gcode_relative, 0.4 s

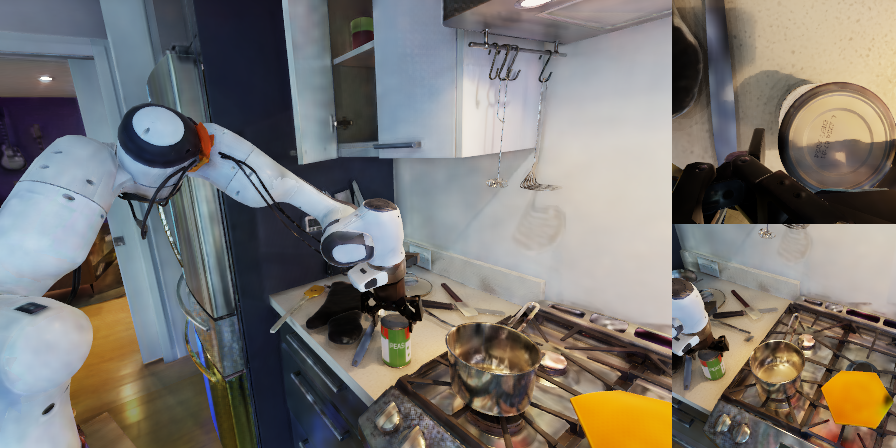R 651 -182 94, 23 7 -97, 26 -96 -1, 85. Camera -2 -562 555, 75 62 -24, 62 -78 -7

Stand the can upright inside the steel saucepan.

G91 G1 X0.6 Y-0.3 Z-0.3 A0.0 B0.0 C0.0 S85.8
